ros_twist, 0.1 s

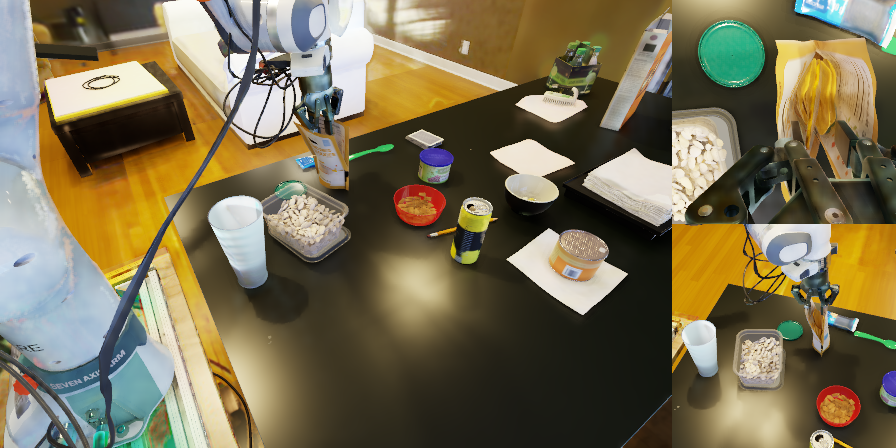R 537 312 160, 9 1 -100, 98 18 9, 33. Camera 155 -401 568, 38 65 -66, 85 -52 -3

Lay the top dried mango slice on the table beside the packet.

twist: {linear: {x: 0.010, y: 0.004, z: -0.018}, angular: {x: 0.00, y: 0.00, z: 0.00}}
gripper: {position: 0.030}
